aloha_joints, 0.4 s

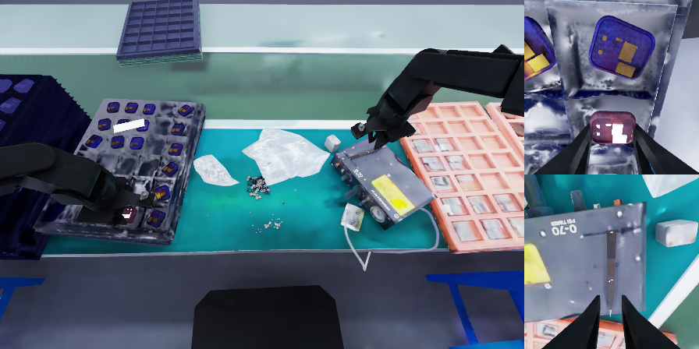R joints -71 38 98 -62 -13 64 16, 593 -302 106, 1 -1 -100, 95 32 0, 21. L joints 59 -60 -98 93 32 -42 -42, 430 334 81, 0 1 -100, -100 9 0, 39. Torso joints 11. Base. Camera 221 22 603, 50 -3 -87, -5 -100 1
[1.030, -1.043, -1.718, 1.632, 0.566, -0.738, -0.737, 0.39, -1.246, 0.656, 1.719, -1.083, -0.234, 1.125, 0.288, 0.21, 0.011, 0.000, 0.000, 0.000]

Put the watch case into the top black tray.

[1.025, -1.024, -1.722, 1.623, 0.557, -0.743, -0.726, 0.35, -1.246, 0.656, 1.719, -1.083, -0.234, 1.125, 0.288, 0.22, 0.011, 0.000, 0.000, 0.000]
